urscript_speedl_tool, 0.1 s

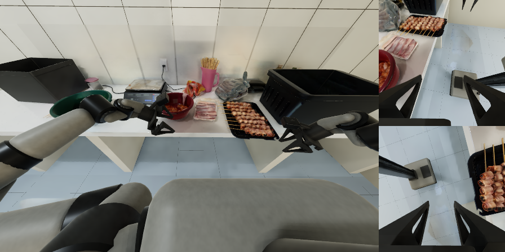R 407 376 260, -36 93 11, 30 1 95, 53. L -78 327 338, 78 61 14, 17 1 -99, 89. Base. Camera 539, 0 71 70, 100 -1 0

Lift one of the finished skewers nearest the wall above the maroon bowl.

speedl(in_tool([0.000, 0.000, 0.000, 0.00, 0.00, 0.00]), a=5) # right
rq_move(103) # right
speedl(in_tool([0.000, 0.000, 0.000, 0.00, 0.00, 0.00]), a=5) # left
rq_move(3) # left
set_base([0.047, 0.008, 0.00])
